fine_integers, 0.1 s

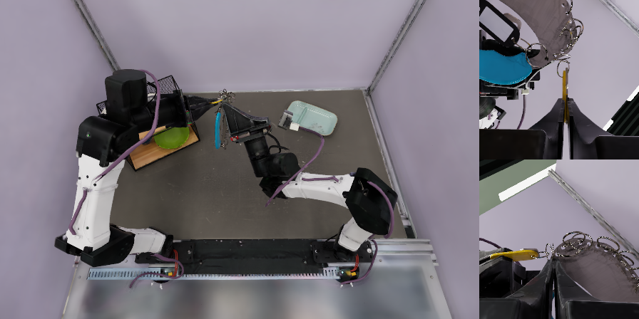R 273 59 450, 68 31 67, 73 -16 -67, 2. L 250 99 494, 61 -68 -41, 64 12 76, 4. Camera -165 16 960, 49 3 -87, 0 -100 -3
27298,5918,45003,-8782,3140,-15028,190,24971,9869,49425,15690,12250,838,390

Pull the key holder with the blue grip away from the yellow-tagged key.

28376,6693,41848,-9316,4260,-14039,0,26055,10657,46677,16145,13662,638,8
